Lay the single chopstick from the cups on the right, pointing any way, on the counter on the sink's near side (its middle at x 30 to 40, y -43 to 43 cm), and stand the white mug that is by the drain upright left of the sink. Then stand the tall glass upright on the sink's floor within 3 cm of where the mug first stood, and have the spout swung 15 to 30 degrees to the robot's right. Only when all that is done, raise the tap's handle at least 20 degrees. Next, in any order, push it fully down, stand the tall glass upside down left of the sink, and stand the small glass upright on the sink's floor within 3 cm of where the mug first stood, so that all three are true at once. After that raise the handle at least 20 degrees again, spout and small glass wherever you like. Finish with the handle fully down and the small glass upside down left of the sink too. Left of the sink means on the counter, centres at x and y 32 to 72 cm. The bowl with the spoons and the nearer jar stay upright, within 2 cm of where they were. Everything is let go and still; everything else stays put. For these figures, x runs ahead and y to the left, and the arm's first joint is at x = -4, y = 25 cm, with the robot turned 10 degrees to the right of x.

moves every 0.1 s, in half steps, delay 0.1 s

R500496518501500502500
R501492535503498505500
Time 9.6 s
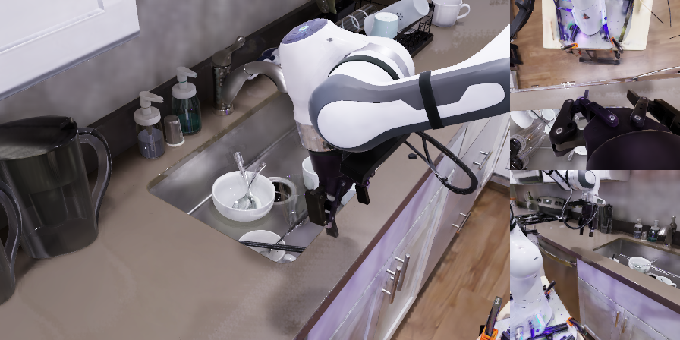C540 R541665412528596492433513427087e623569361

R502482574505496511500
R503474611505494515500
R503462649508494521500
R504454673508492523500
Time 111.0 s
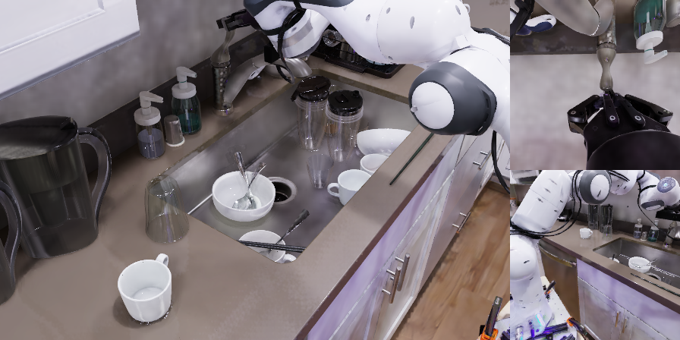C540 R480635554429541557437500422006e581602420

R533558487494504492500
R532556487494502492500
R528552489495502494500
R524546491495502494500
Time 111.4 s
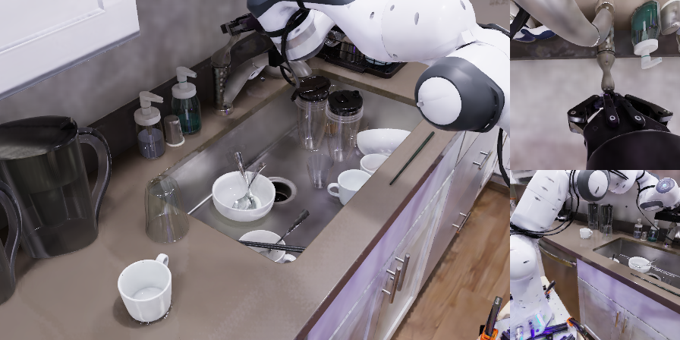C540 R482637552430544557437500423006e582599419

R522540490496502495500
R518534492496502495500
R516530492
R514528491
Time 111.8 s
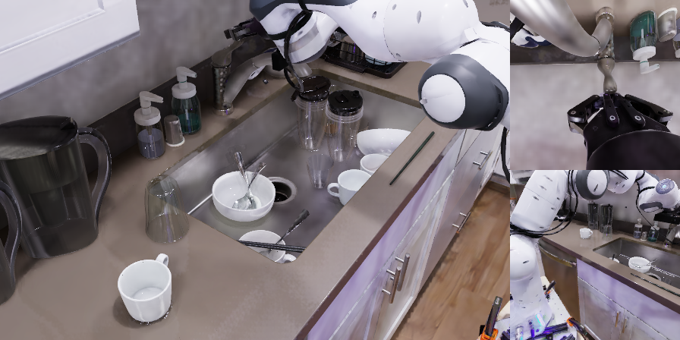C540 R484640551431545556437500423006e583598419

R514528491
R513526494
R511524495
R511524495
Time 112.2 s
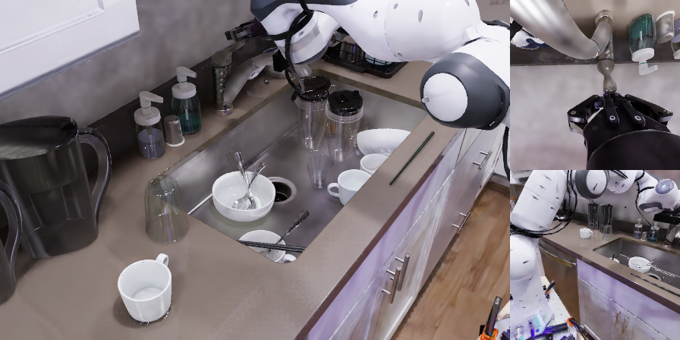C540 R484641551431546556437499423006e583598418

R512524497
R512524497
R512524497
R512526497
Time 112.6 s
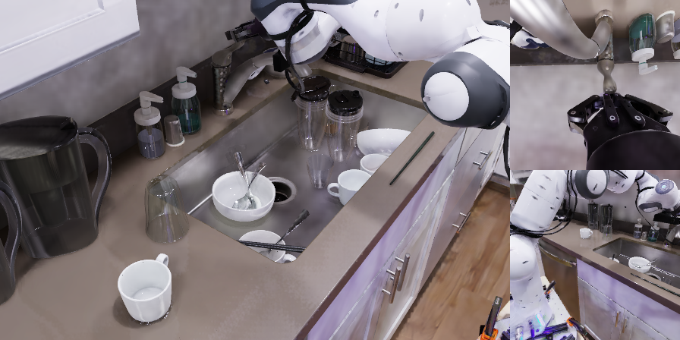C540 R485640551431546556437499423006e584597418

R510526498
R510526498
R510526498
R510526498
R510526498
R510526498
R502502504501502502500
R495480509505502506500
R498460505509502509500
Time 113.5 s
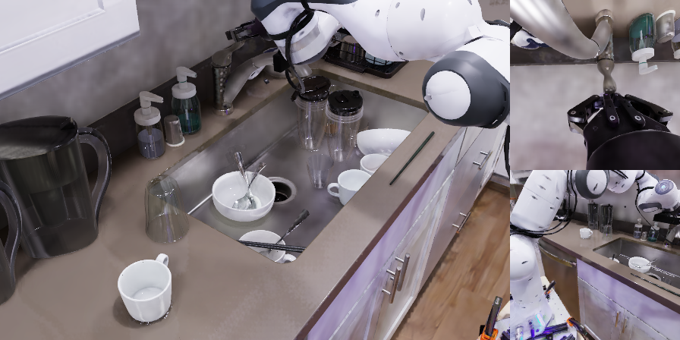C540 R485640551431545557436499423006e584597418

R504442503513502514500
R518436492512502512500
R532438483508502507500
R551450467504500505500
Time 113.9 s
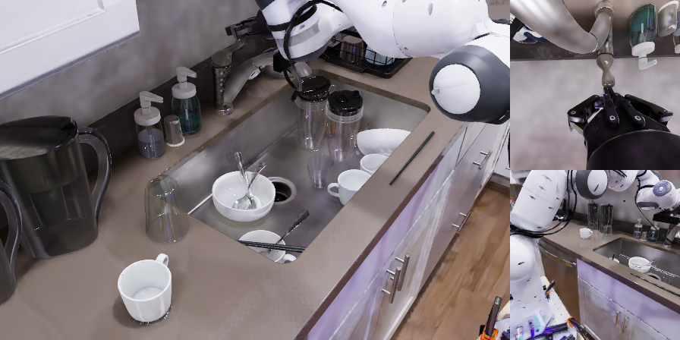C540 R485636550429540558436499423006e587595418

R563460451
R576496431496502500500
R587526417490504498500
R594564408478508495500
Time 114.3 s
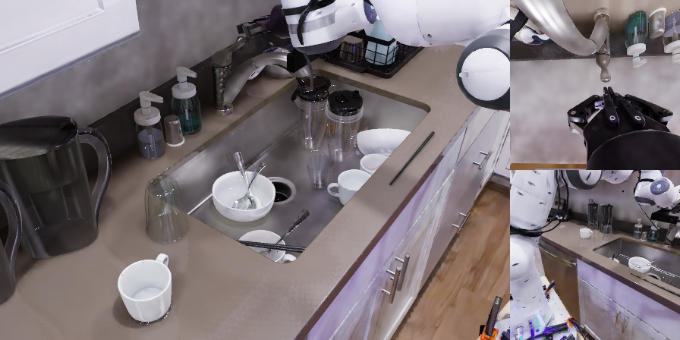C540 R493634543428539558436498423006e593588414

R598586403468512493500
R600600411456516492506
R598602421446520492506
R594602441440524490510
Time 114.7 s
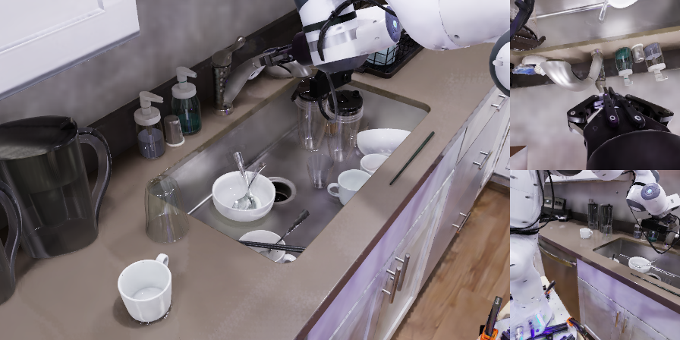C540 R507650530434552554432488428010e599581406

R591604453437528492506
R586604471435534489510
R578604483434538487506
R573602501435542484509
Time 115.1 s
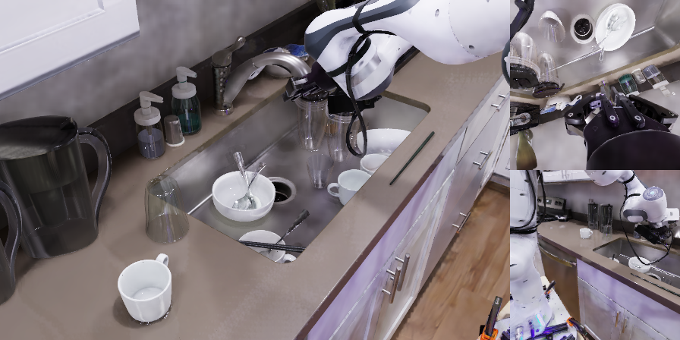C540 R521670522445572542422473443022e602579402

R569602516439544482505
R568606537442546481508
R565610554447546476500
R562610570451546475500
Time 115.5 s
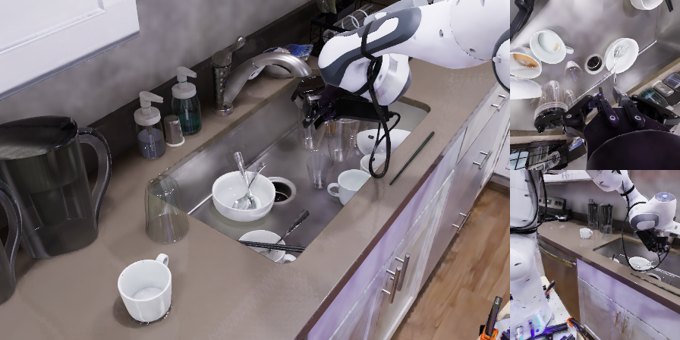C540 R536688519459588525410467470031e601581406

R559612583456546472500
R553608585463542473500
R549602585469538472500
R539588579477530475500
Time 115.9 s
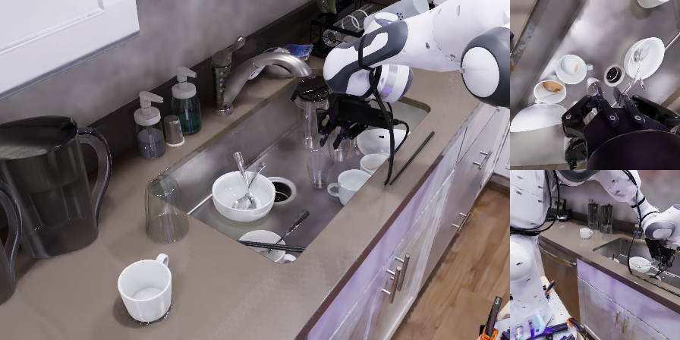C540 R549707524475597506403475500032e596590417

R532574573485524478500
R518554567492516484500
R509540557496512486500
R501520548499508489500
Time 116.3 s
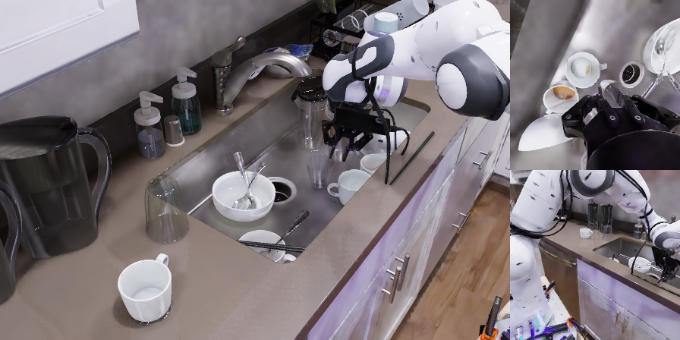C540 R555718528482598500402482509032e593598425

R496504544502506490500
R495496540503506492500
R495492537503504492500
R496492535503504492500
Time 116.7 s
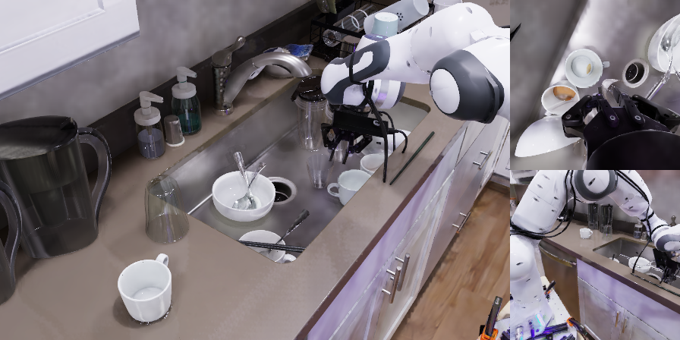C540 R555720529482598500402483510032e593600427

R496492535503504492500
R494492534504504494500
R490490531505502497500
R490488525
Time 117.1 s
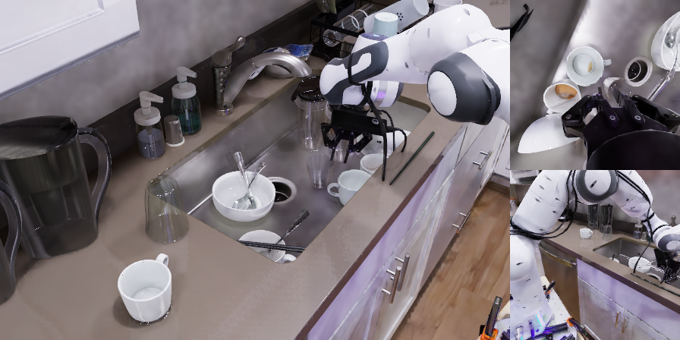C540 R556720531485599499402486512032e592602427

R492488515
R494490507
R498494501
hold
